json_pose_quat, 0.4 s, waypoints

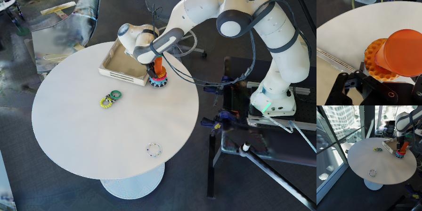R 590 -99 92, -39 -15 -91, -32 95 -2, 88. Camera 429 824 1166, 9 -54 -83, -99 -16 0
{"arm": {"position": [0.590, -0.099, 0.092], "rotation": [0.211, 0.155, -0.964, 0.042], "gripper": 0.088}}

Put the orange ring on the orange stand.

{"arm": {"position": [0.593, -0.098, 0.102], "rotation": [0.211, 0.157, -0.964, 0.043]}}
